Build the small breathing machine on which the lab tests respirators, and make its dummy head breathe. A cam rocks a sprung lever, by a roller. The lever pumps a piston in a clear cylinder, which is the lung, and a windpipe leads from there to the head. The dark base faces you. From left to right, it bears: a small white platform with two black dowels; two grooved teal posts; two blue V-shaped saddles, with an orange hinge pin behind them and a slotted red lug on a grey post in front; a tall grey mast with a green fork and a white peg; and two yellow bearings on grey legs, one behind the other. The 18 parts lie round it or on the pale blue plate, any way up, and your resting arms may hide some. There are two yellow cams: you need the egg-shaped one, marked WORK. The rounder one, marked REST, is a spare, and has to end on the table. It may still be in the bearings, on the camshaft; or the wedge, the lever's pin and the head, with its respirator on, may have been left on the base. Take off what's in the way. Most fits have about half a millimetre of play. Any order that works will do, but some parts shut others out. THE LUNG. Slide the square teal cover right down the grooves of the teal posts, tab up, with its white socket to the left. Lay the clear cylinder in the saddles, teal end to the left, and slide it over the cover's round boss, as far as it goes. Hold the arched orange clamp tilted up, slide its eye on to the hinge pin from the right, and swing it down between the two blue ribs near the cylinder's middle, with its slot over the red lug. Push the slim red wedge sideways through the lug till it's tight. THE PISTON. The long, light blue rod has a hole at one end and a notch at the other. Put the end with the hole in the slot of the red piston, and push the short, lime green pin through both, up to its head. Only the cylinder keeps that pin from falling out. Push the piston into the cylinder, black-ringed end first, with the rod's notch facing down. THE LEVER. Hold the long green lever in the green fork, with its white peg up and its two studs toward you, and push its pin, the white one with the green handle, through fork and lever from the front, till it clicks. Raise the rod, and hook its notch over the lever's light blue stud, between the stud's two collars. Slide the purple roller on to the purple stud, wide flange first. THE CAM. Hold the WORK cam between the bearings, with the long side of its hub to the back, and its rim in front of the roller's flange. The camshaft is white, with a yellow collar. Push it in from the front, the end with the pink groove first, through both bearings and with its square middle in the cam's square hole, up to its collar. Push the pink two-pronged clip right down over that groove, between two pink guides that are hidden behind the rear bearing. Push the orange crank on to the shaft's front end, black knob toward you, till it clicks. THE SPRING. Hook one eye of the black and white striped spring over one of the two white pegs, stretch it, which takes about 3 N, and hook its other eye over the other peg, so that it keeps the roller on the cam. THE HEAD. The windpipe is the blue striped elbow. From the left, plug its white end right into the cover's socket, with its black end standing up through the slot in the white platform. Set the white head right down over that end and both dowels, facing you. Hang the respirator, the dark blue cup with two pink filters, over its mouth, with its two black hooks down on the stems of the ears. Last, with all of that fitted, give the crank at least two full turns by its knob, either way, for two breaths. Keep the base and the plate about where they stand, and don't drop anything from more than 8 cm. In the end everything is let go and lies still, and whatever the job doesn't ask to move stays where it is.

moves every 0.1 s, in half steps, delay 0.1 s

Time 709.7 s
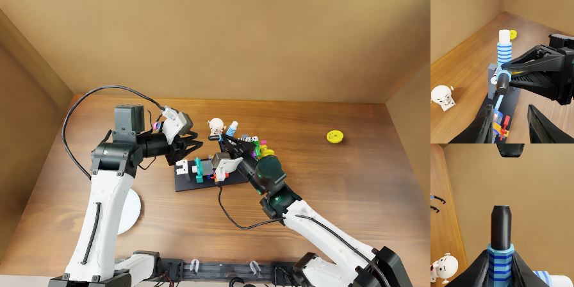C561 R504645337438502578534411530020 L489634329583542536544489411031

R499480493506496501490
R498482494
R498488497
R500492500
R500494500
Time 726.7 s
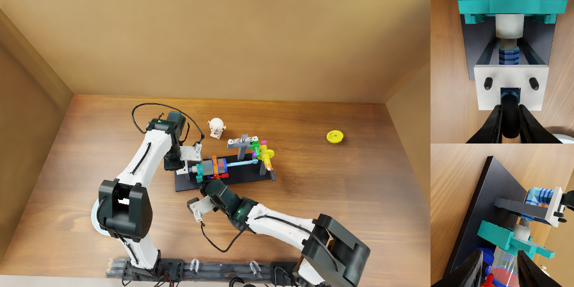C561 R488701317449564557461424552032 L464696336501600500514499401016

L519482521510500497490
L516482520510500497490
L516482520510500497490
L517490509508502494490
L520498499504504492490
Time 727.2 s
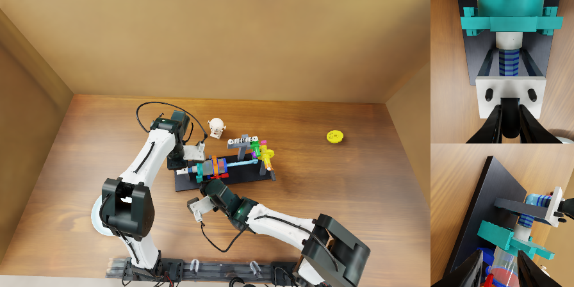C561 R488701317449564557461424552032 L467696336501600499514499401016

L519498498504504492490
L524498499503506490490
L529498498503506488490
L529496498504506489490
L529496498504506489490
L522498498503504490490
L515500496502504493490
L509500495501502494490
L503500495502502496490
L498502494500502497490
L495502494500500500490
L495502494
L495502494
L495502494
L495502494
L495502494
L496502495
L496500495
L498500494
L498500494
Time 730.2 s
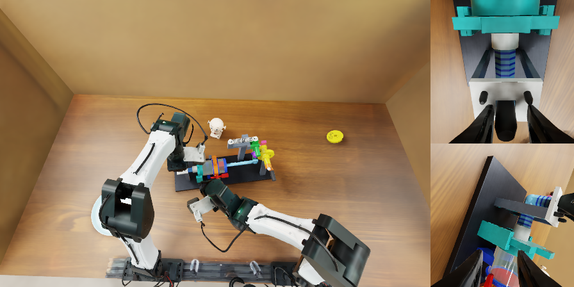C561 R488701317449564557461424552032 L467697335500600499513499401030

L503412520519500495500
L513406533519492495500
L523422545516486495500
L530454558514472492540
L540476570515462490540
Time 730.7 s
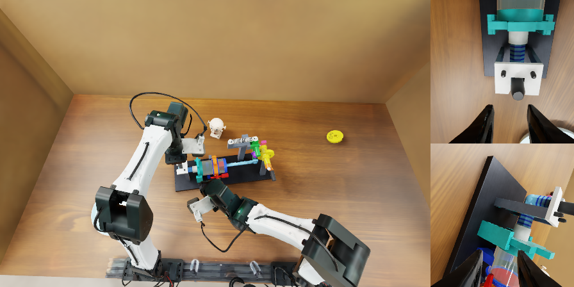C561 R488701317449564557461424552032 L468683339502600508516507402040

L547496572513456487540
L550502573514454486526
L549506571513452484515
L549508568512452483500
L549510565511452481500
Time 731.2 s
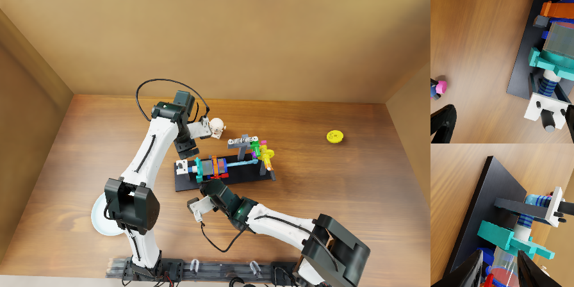C561 R488701317449564557461424552032 L476681354507597521542516411094

L551510564511452478500
L553510563510452477500
L553510560509452475500
L553512560509452475500
L554512559509452473500
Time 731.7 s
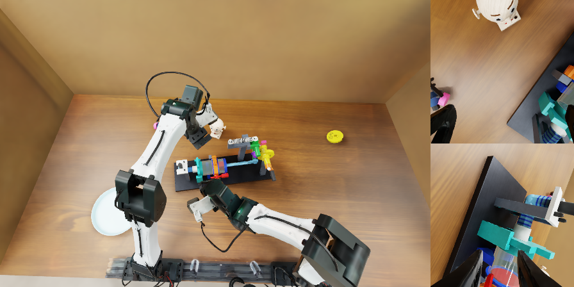C561 R488701317449564557461424552032 L484682366513594533567517427094

L556512561508454471500
L556512561505454471500
L558516564506456469500
L559520565506456469500
L551538551501464476500
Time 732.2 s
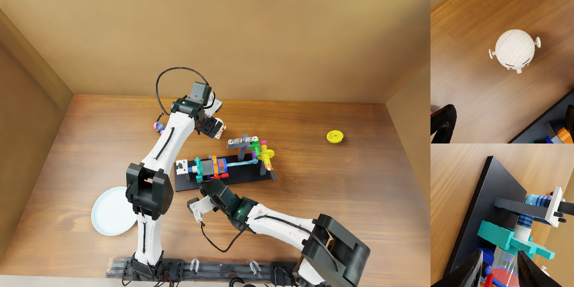C561 R488701317449564557461424552032 L493683378519587545585508448094

L538548539496470482500
L528552529493476488500
L524544527495480491500
L520528522499486493500
L519522521502490496500
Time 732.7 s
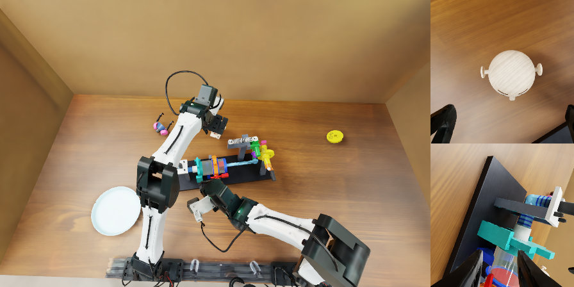C561 R488701317449564557461424552032 L497691383520587545592500460094

L518522519502494499500
L516528518
L515532519
L515528519
L516524520
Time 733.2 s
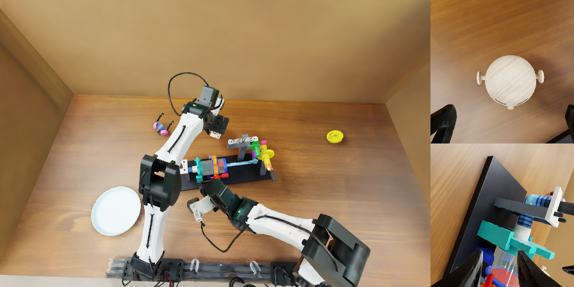C561 R488701317449564557461424552032 L498694384520587545592499461094

L515520519
L512516516
L513512513
L512510511
L512510511
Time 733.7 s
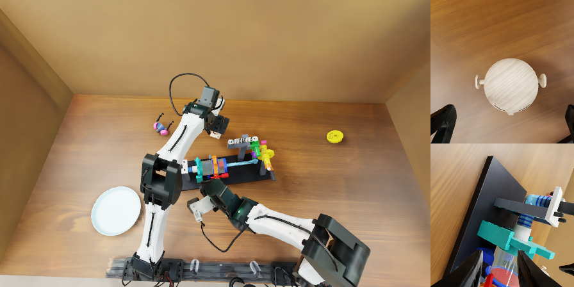C561 R488701317449564557461424552032 L499696385520587545592499461094

L512512511
L507512509
L504508505
L498502504
L495496504
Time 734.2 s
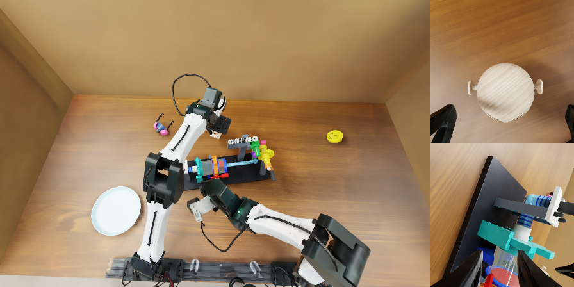C561 R488701317449564557461424552032 L500697386520587545592499461094

L497496502
hold
hold
hold
L501506504
L503512510
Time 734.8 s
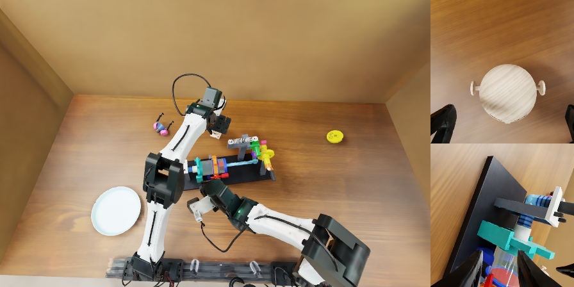C561 R488701317449564557461424552032 L500697387519587546593500462094

L503520510
L502528509498498501500
L501530504
L501528504
L502526503
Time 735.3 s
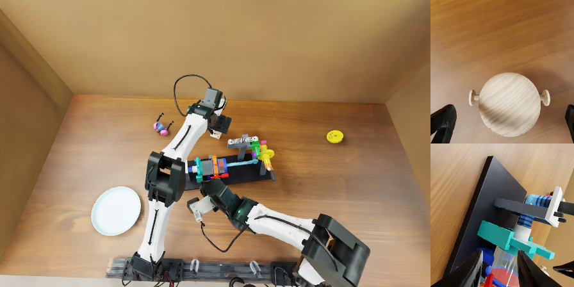C561 R488701317449564557461424552032 L501700389519586547593500463094

L502528503
L502528503
L504524505
L505520506
L505520506
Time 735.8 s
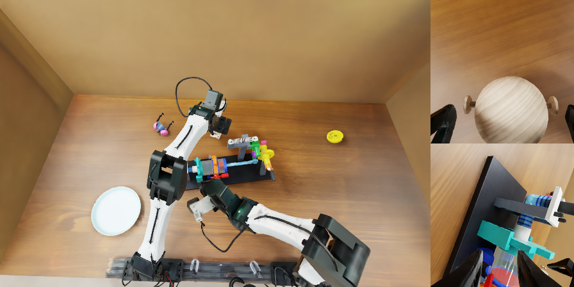C561 R488701317449564557461424552032 L501704390519586547593500463094

L505520506
L505520506
L502520503
L501520502497500502500
L500516497497500502496
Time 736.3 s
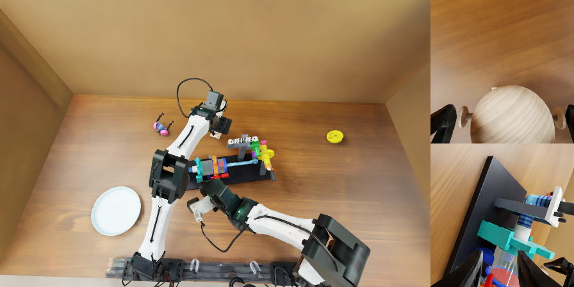C561 R488701317449564557461424552032 L502706392519586547593500463094

L500514497
L501512494
L501512494
L501512494
L502512493
L501510494496502501495
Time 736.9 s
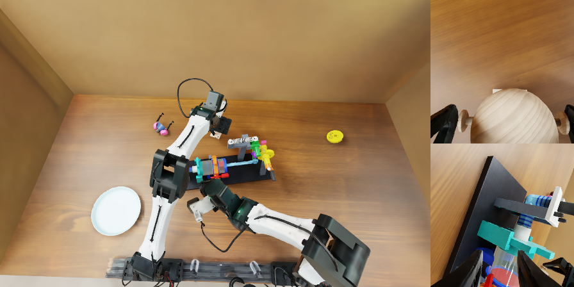C561 R488701317449564557461424552032 L502708392518587547593501463091

L501506494497500500495
hold
hold
hold
hold
L500500500500500500484
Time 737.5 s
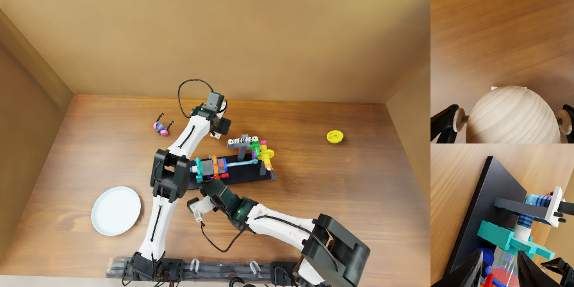C561 R488701317449564557461424552032 L502709392518587546593500463087

L500500500500500500484
L500498500500500500489
L500500500500500500490
L500500500500500500489
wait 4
L499480498
L498462497
L475424481500494500490
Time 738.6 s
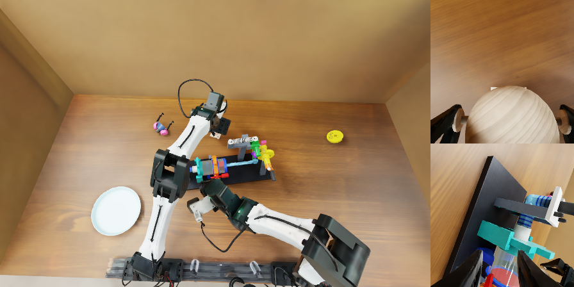C561 R488701317449564557461424552032 L502708391517588545593500463082

L453388476506486498490
L434360455509478495490
L445368469513480494490
L433368461515476496490
L425394444509472498490
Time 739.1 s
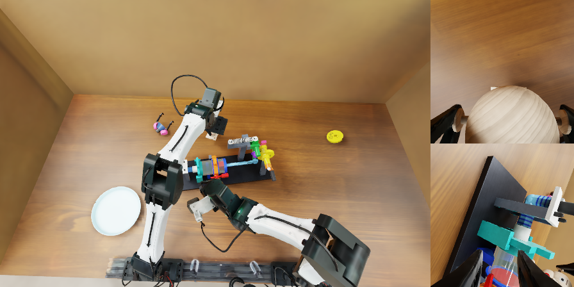C561 R488701317449564557461424552032 L497695383515589544595499469082

L416408423503468500490
L420410425504468499490
L425414432507470499490
L432428439507474499490
L432442437506474501490
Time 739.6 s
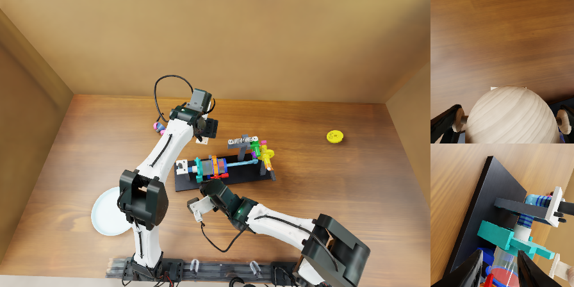C561 R488701317449564557461424552032 L486682368509589545599499483082

L431450432506474501490
L434454433506474501490
L434454430506474501490
L433458428506474501490
L433464428506474501490
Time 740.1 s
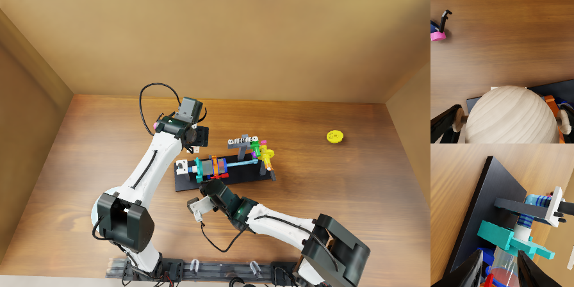C561 R488701317449564557461424552032 L476675353502589545600499497082

L434470430507474502490
L439476433507476502490
L444480439507478502490
L455484459504482502490
L458488467504484502490
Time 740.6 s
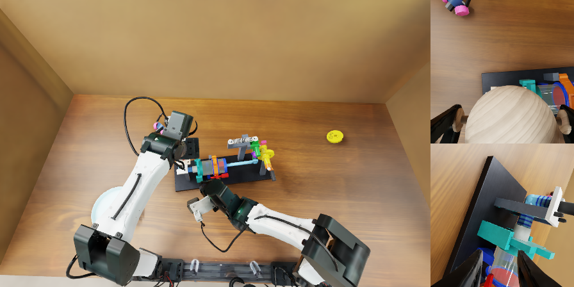C561 R488701317449564557461424552032 L469672341498588547600499507082

L461492470504486502490
L461494467507486502490
L464490475507488502490
L476492489507490502490
L483496501507492502490
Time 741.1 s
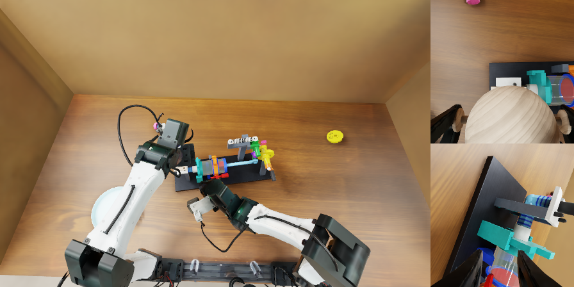C561 R488701317449564557461424552032 L466673336496588547599499512082

L487500506507494502490
L489502506504496502490
L492506506
L491506505
L490508503
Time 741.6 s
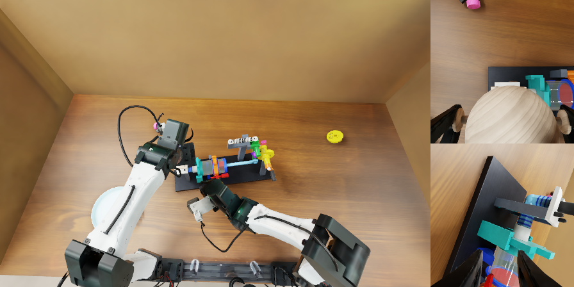C561 R488701317449564557461424552032 L467673338496587549599497513082

L487506500
L487504500
L486504498
L487504500
L489504499
L492500499
L494498499
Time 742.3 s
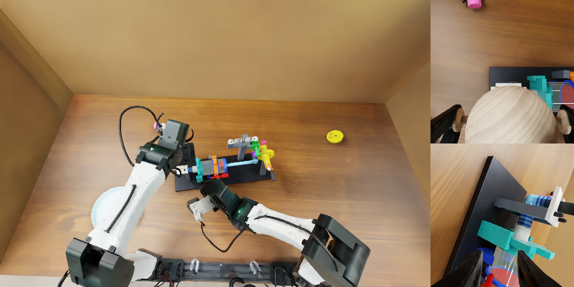C561 R488701317449564557461424552032 L466675338495587548599499513082

L496496501
L497496500
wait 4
L502502499501502502490
L505506496
L505510496
L506510498
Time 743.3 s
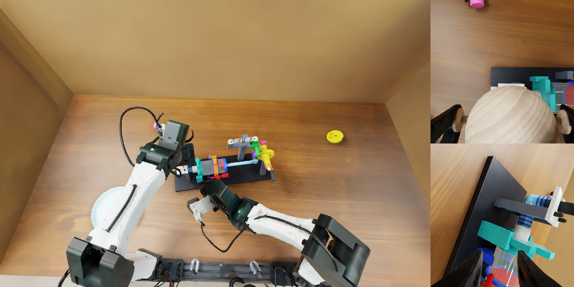C561 R488701317449564557461424552032 L465676338493587548599500514082

L504508499
L506508498
L506508498
L506508498500504500490
L504504499
